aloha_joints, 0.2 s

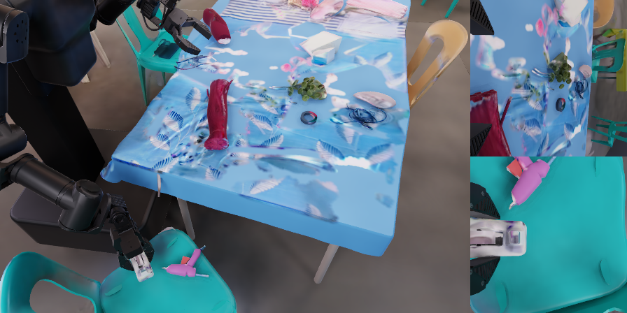R joints 16 -22 -14 -82 -76 40 -45, 256 -454 -222, 13 -16 -98, -79 -62 0, 52. L joints 30 15 19 -161 33 71 5, 373 228 155, 81 -13 -57, -15 -99 2, 108. Camera 653 -825 817, -12 63 -76, 99 16 -2
[0.526, 0.260, 0.330, -2.819, 0.569, 1.232, 0.086, 1.00, 0.273, -0.376, -0.249, -1.437, -1.319, 0.690, -0.789, 0.48]

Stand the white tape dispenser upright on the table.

[0.526, 0.260, 0.330, -2.819, 0.569, 1.232, 0.086, 1.00, 0.274, -0.377, -0.252, -1.439, -1.320, 0.691, -0.791, 0.10]
